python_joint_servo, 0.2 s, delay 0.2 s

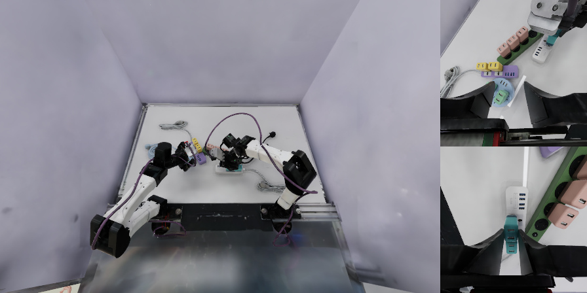R joints 45 97 70 -46 -16 -42, 225 -48 83, 0 39 -92, 100 -1 -1, 26. L joints -19 50 31 -13 27 31, 248 153 156, 56 -68 -47, -82 -51 -24, 64. Camera -167 11 944, 52 -1 -86, -1 -100 0
right.servo_j([0.779, 1.693, 1.219, -0.811, -0.279, -0.735])
right.gripper.move(0.026)
left.servo_j([-0.337, 0.865, 0.549, -0.234, 0.479, 0.544])
left.gripper.move(0.064)

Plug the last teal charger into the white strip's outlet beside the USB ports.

right.servo_j([0.779, 1.744, 1.215, -0.804, -0.280, -0.736])
right.gripper.move(0.000)
